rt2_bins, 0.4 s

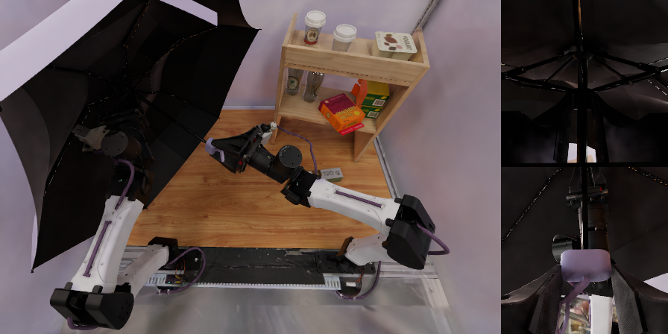R 220 112 391, 44 87 23, 2 25 -97, 48. L 337 343 453, 85 48 23, -17 -15 97, 18. Camera -114 13 855, 51 2 -86, 2 -100 -1

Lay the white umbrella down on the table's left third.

0 147 162 137 127 128 129 239 128 128 128 128 128 128 255
